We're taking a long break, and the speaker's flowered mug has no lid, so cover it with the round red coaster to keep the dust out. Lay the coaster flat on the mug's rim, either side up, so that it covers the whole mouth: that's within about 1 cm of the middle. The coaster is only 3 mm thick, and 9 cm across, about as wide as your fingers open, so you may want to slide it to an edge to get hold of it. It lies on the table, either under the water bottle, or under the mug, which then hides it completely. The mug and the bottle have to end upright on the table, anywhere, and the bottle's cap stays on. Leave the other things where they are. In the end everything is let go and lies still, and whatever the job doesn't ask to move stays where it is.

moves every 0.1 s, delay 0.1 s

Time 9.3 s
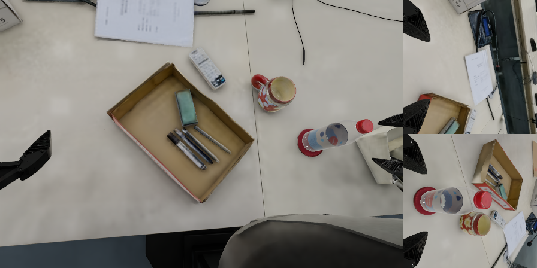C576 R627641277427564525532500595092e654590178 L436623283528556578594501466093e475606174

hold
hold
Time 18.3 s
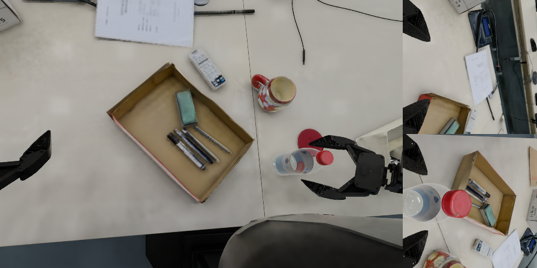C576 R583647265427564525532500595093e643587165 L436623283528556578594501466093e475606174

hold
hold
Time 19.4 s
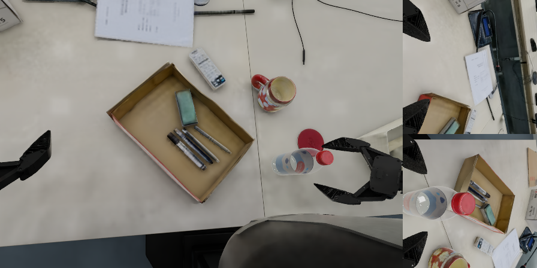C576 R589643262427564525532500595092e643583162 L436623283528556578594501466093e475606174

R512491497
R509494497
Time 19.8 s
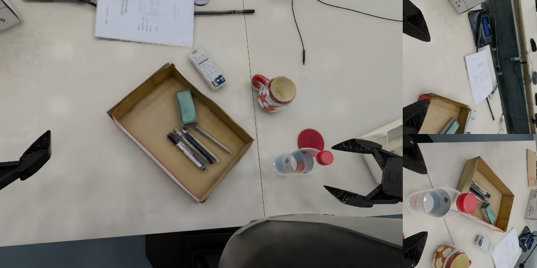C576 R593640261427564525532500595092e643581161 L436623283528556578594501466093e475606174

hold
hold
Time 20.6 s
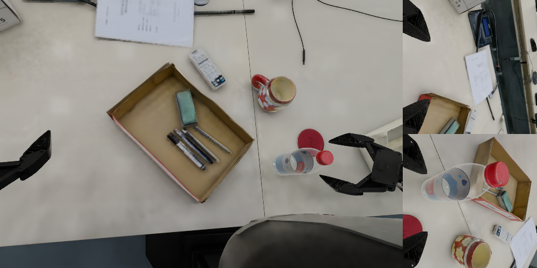C576 R603661272438573528542501591092e644591170 L436623283528556578594501466093e475606174

R530562535495507489500e505529540
R520539523497503492500e503518528
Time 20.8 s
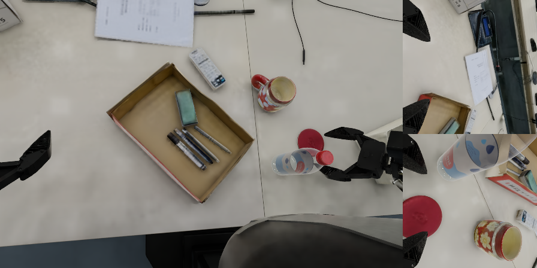C576 R610674279446579529548501588092e645596177 L436623283528556578594501466093e475606174

R507515511499501497500e502508513
R501504503
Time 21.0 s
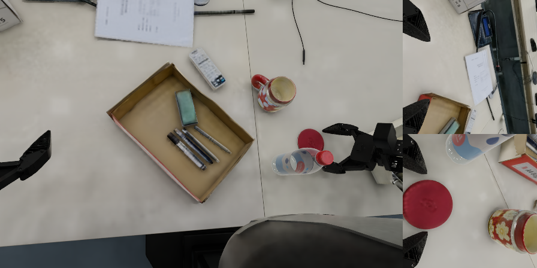C576 R612678281448581528548500588092e646599181 L436623283528556578594501466093e475606174

hold
hold
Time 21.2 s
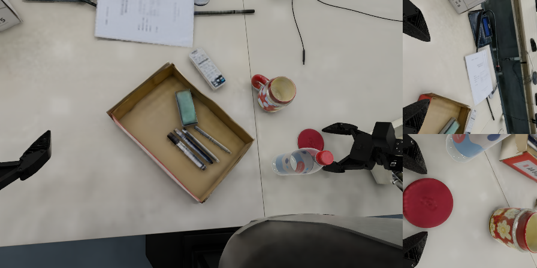C576 R612678281448581528549500587092e646599181 L436623283528556578594501466093e475606174

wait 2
R499501500
R499503500
R499504501
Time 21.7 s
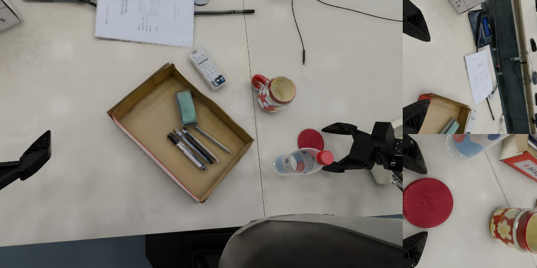C576 R612679282448581528549501587092e646599182 L436623283528556578594501466093e475606174

R499503501
R499503501
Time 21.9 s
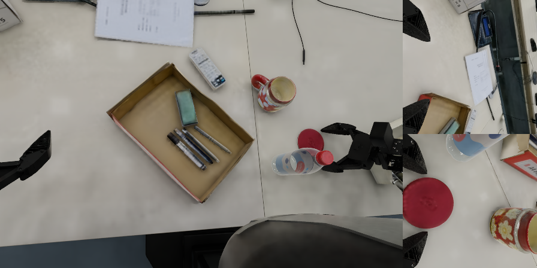C576 R612679282448581528549501587092e646599182 L436623283528556578594501466093e475606174

R499503501
R499503500
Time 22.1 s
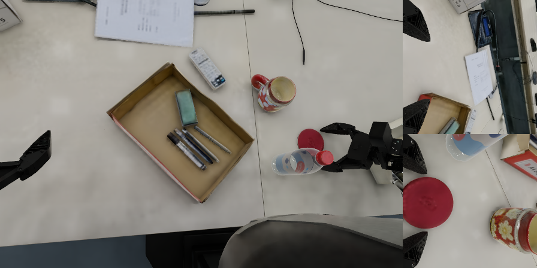C576 R612680282448581528549501587092e646599182 L436623283528556578594501466093e475606174

R499503500
R499503501
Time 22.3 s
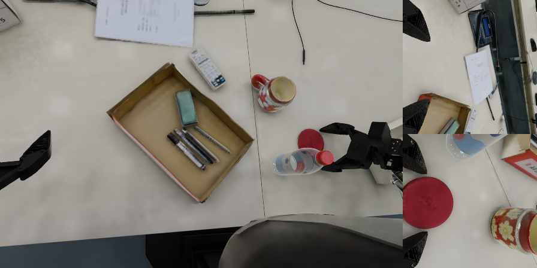C576 R612680282448581528548501587092e646599182 L436623283528556578594501466093e475606174

R499503501
R499503501
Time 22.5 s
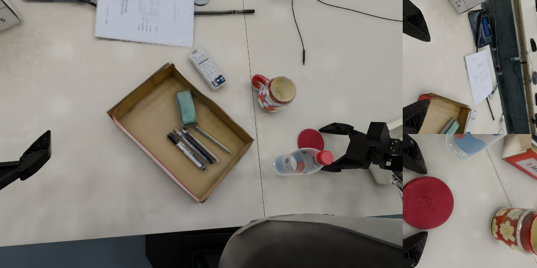C576 R611681282448581528548500587092e645600182 L436623283528556578594501466093e475606174

R499504500
R499502500
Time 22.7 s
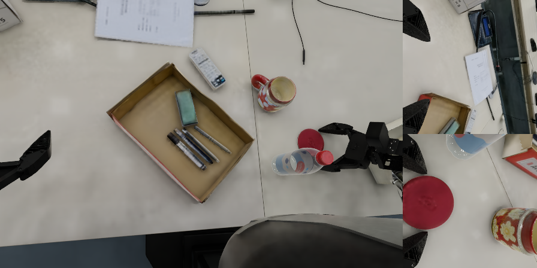C576 R611682282448581528548500588092e645600183 L436623283528556578594501466093e475606174

hold
hold
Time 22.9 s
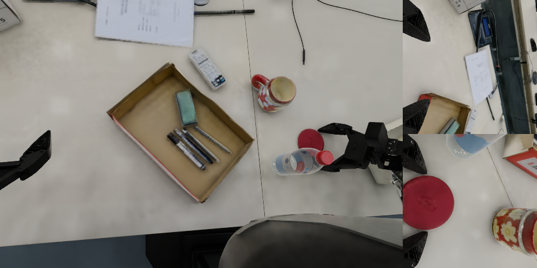C576 R611682282448581528548500587092e645600183 L436623283528556578594501466093e475606174

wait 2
R499500500500500500495
R500500500500500500495
R500500500
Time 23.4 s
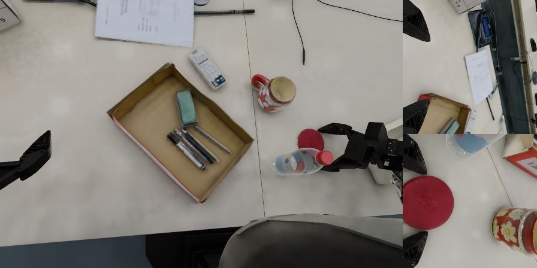C576 R611682282448581528548500588090e645600183 L436623283528556578594501466093e475606174

hold
hold
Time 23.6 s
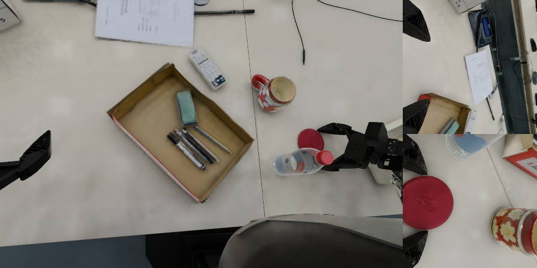C576 R611682282448581528548500588090e645600183 L436623283528556578594501466093e475606174

hold
R500501500500500500488
R500501500500500500488
R500501500500500500489
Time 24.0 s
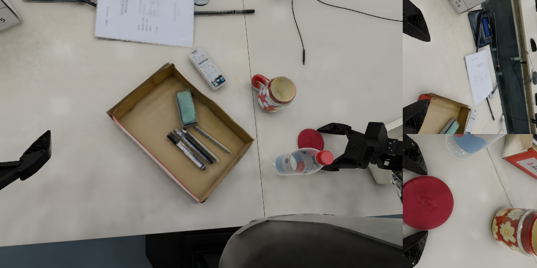C576 R611682282448581528548500588090e645600183 L436623283528556578594501466093e475606174

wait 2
R500499500
R500497500
R500491500
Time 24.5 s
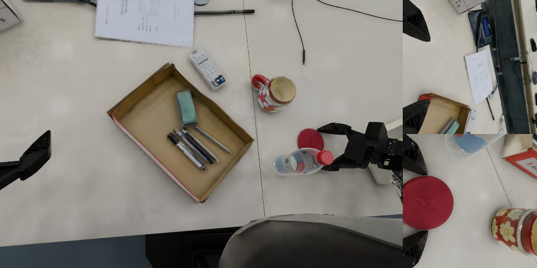C576 R611682282448581528548500587090e645600183 L436623283528556578594501466093e475606174

R500486500
R501486501
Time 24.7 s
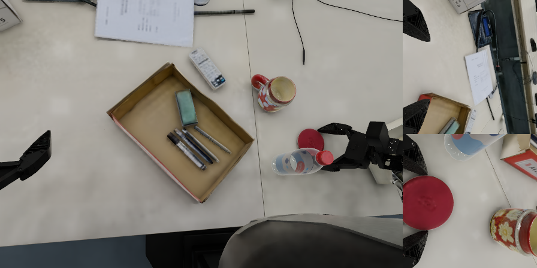C576 R611679282448581528548501588090e645600182 L436623283528556578594501466093e475606174

R501486501
R501485500
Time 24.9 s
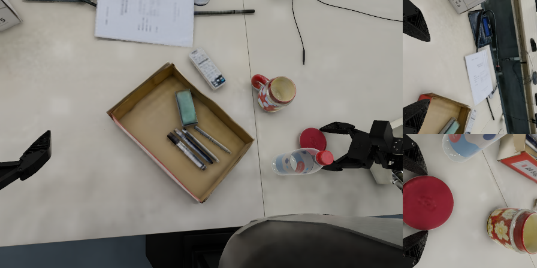C576 R611677282448581528549501587090e646599182 L436623283528556578594501466093e475606174

R501483501
R501483501
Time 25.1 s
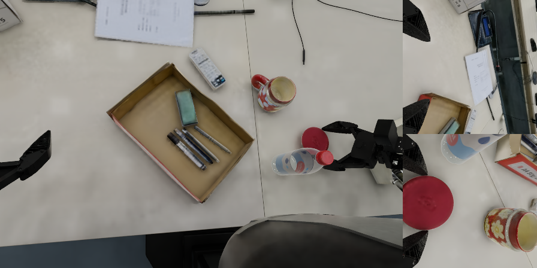C576 R611674282448581528549501587090e646598181 L436623283528556578594501466093e475606174

R501483501
R501484501
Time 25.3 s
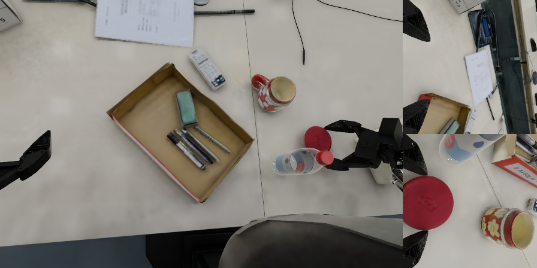C576 R611671282448581528549501587090e646598181 L436623283528556578594501466093e475606174

R500489501
R500488501
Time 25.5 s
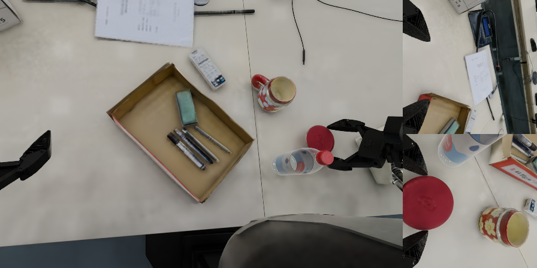C576 R611668282448581528549500587090e646598180 L436623283528556578594501466093e475606174

R501486500
R501484501
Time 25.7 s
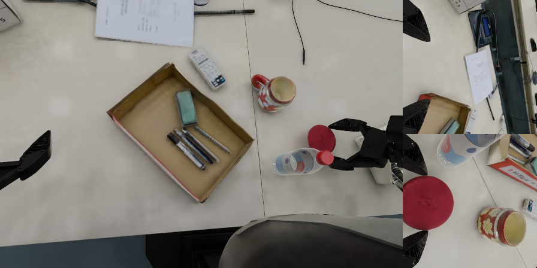C576 R611666282448581528549501587090e647597180 L436623283528556578594501466093e475606174

R501484500
R500483501
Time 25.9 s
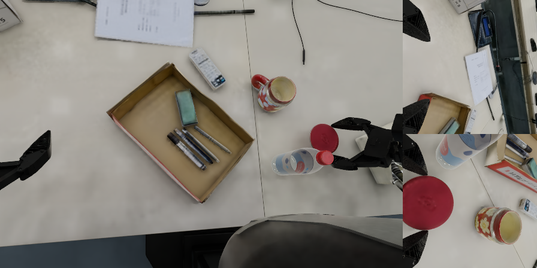C576 R611663282448581528549501587090e647597180 L436623283528556578594501466093e475606174

R501483501
R500488501
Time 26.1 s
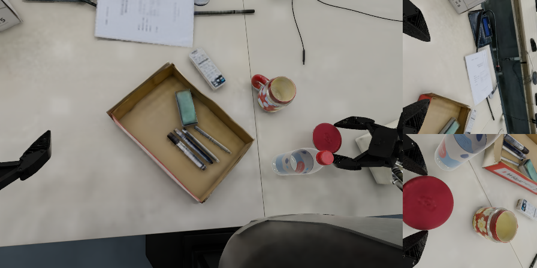C576 R611660282448581528549501587090e647596180 L436623283528556578594501466093e475606174

R501495501
hold
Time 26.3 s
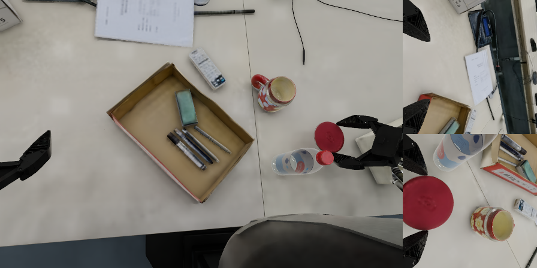C576 R611659282448581528549500587090e648596180 L436623283528556578594501466093e475606174

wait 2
R497498505e502501505
R487495517501500502490e506507517
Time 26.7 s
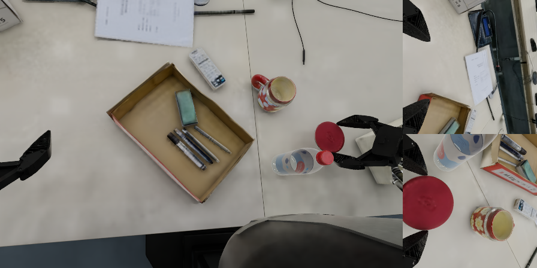C576 R611659283449581528549501587090e648597181 L436623283528556578594501466093e475606174

R475490533502499504490e510512533
R470487542502499503490e513514547
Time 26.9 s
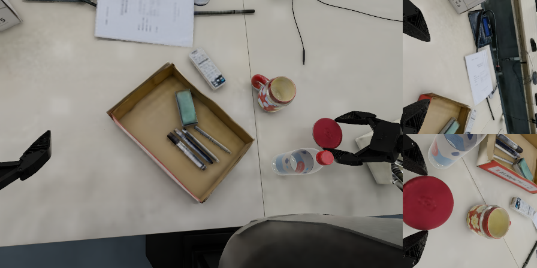C576 R606657288446579529549502587090e650599187 L436623283528556578594501466093e475606174

R470485544e514511554
R473486540e514506555
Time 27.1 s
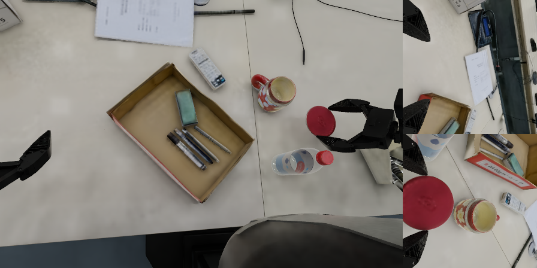C576 R601655297446579529549502587090e653601197 L436623283528556578594501466093e475606174

R481488534500499498490e513501551
R490492525499499496490e510498542
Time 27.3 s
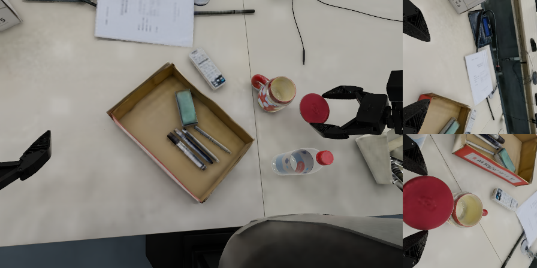C576 R597653304446579529549502587090e655601207 L436623283528556578594501466093e475606174

R494493516500499497490e507497527
R497497507e503498511
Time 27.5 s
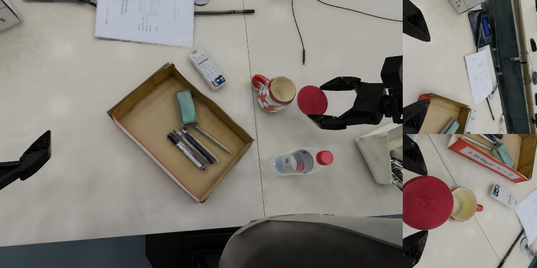C576 R596651307448581528549501587090e657601213 L436623283528556578594501466093e475606174

R499499502
hold
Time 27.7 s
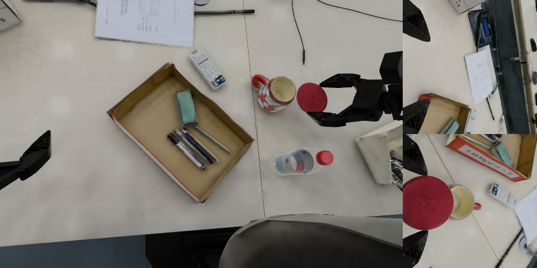C576 R596651308448581528549501587090e657601214 L436623283528556578594501466093e475606174

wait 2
R495502503
R490504505
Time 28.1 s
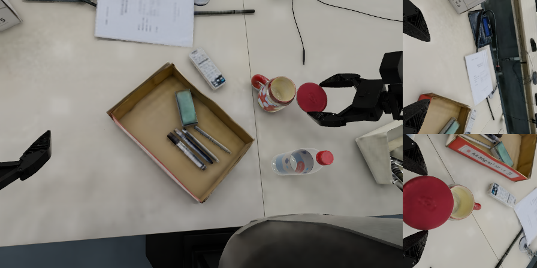C576 R595651308448581528549501587089e657601215 L436623283528556578594501466093e475606174

R487504507
R486503507
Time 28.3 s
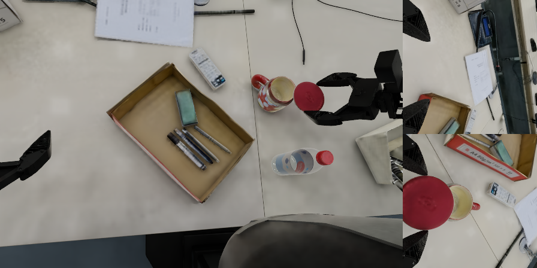C576 R593652309448581528549501587089e656602217 L436623283528556578594501466093e475606174

R486503508
R490502505
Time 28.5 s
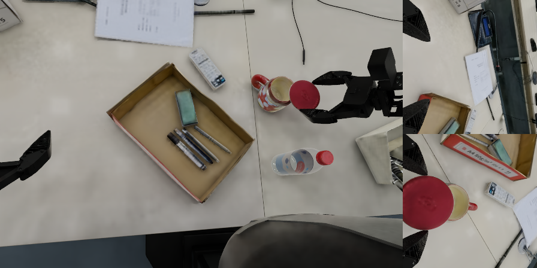C576 R590653311448581528549501587089e655603219 L436623283528556578594501466093e475606174

R491502505
R489503507
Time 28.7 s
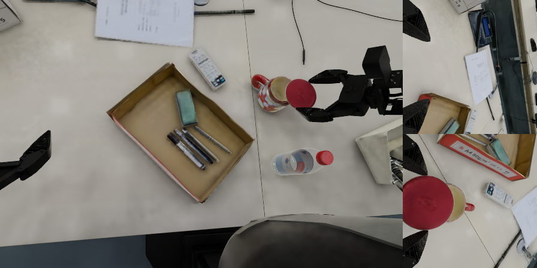C576 R589654312448581528549501587089e654603220 L436623283528556578594501466093e475606174

R487503507
R488503506
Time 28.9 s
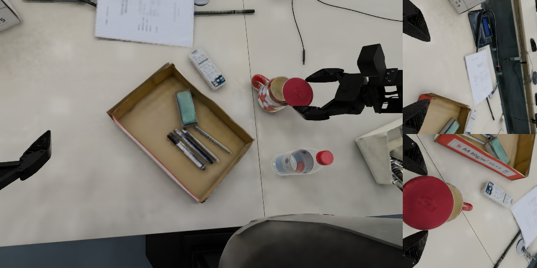C576 R586654313448581528549501587089e652604222 L436623283528556578594501466093e475606174

R489503506
R490502505
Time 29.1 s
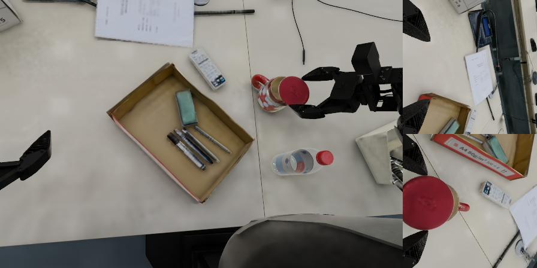C576 R584655314448581528549501587089e651605224 L436623283528556578594501466093e475606174

R493501504
R495502503
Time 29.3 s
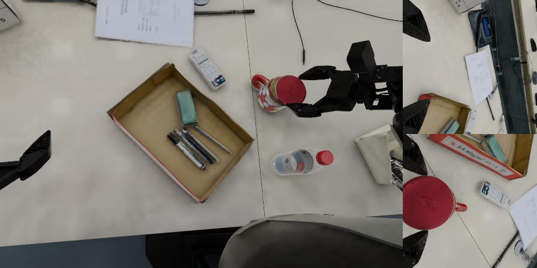C576 R583655315448581528548501587089e650606225 L436623283528556578594501466093e475606174

R495504504
R494504503
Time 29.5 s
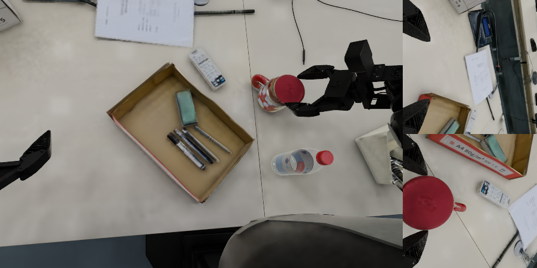C576 R582656315448581528549501587089e650606225 L436623283528556578594501466093e475606174

R494503503
R495502503
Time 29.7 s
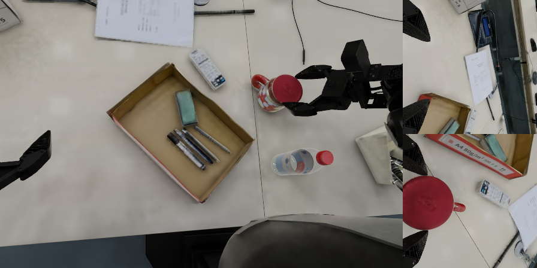C576 R581657316448581528549501587089e649606226 L436623283528556578594501466093e475606174

R496502502
R497502502
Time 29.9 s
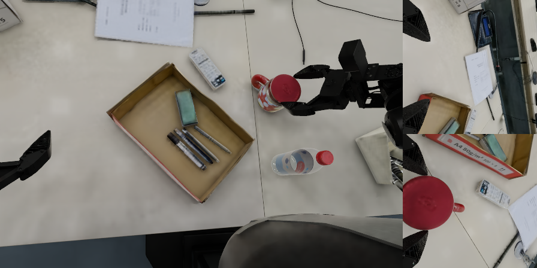C576 R580658316448581528549501587089e648607226 L436623283528556578594501466093e475606174

R498501501501500500514
hold
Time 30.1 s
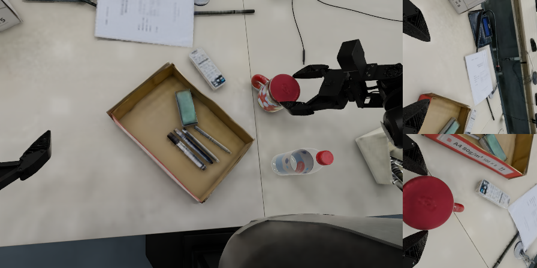C576 R580658317449581528549500587090e648607226 L436623283528556578594501466093e475606174

hold
hold
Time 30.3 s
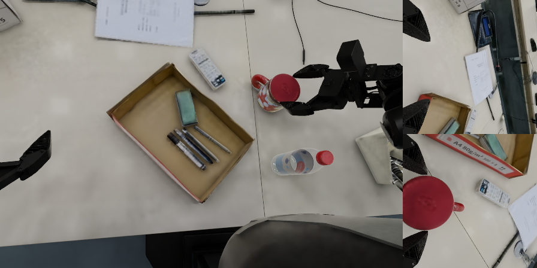C576 R580658316449581529549500587091e648607226 L436623283528556578594501466093e475606174

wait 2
R500494499
R501488499
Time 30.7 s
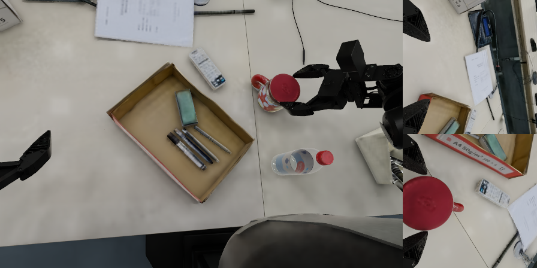C576 R580657316448581529549500587092e648607226 L436623283528556578594501466093e475606174

R502485499
R503490501
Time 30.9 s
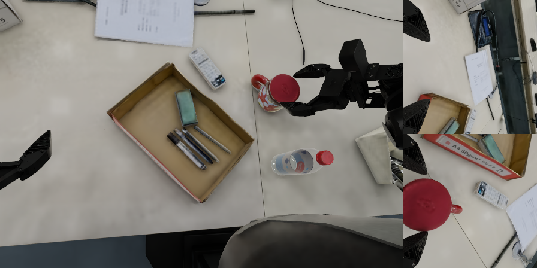C576 R580654316448581528549500587092e648606227 L436623283528556578594501466093e475606174

R502496501
hold
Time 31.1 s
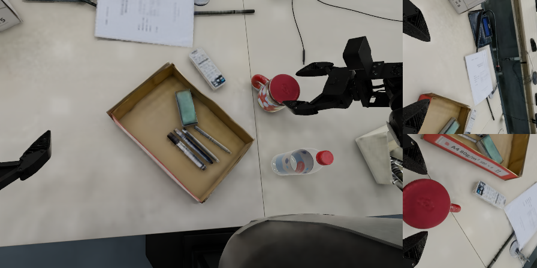C576 R580654316448581529549500587092e649606227 L436623283528556578594501466093e475606174

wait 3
R509491498e505497498
R525471490e513492490
